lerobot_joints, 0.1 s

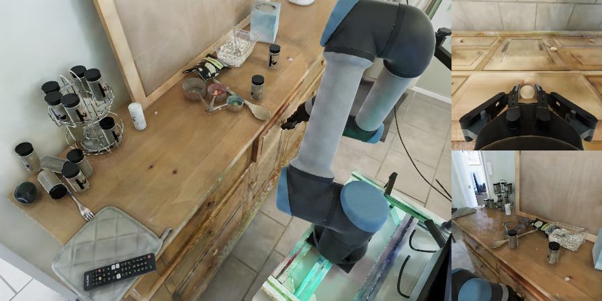R joints -249 -50 127 -175 -58 104, 424 -355 107, 54 9 -84, -16 99 0, 34. Camera 3 480 1054, 42 -46 -78, -73 -68 0
{"j1.pos": -248.7, "j2.pos": -49.6, "j3.pos": 127.2, "j4.pos": -175.1, "j5.pos": -57.8, "j6.pos": 104.1, "grip.pos": 40}

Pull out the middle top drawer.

{"j1.pos": -251.8, "j2.pos": -50.9, "j3.pos": 129.4, "j4.pos": -174.0, "j5.pos": -57.4, "j6.pos": 100.5, "grip.pos": 0}
